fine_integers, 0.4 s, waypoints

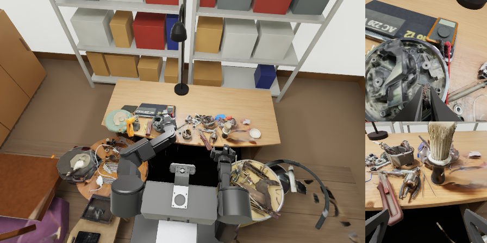R 436 -230 78, 92 0 -39, -1 -100 -3, 99. L 587 137 88, 69 18 -70, 32 -95 7, 10. Camera -190 -6 1283, 56 3 -83, 9 -100 2
43576,-22961,7778,-26010,346,-17283,9892,58712,13747,8845,-27960,-4994,-11973,1040

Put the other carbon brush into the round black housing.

43575,-22960,7781,-26013,346,-17279,9892,58568,13813,7832,-28041,-5297,-11534,2322
